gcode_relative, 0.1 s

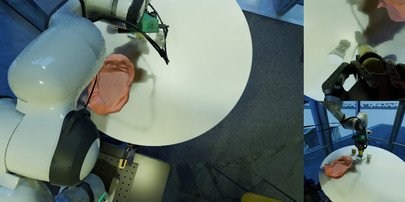R 692 -15 139, 2 -1 -100, -30 95 -1, 50. Camera 315 -186 921, 14 4 -99, 30 -95 0

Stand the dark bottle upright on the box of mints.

G91 G1 X4.4 Y3.3 Z-2.0 A0.0 B0.0 C-0.4 S31.9
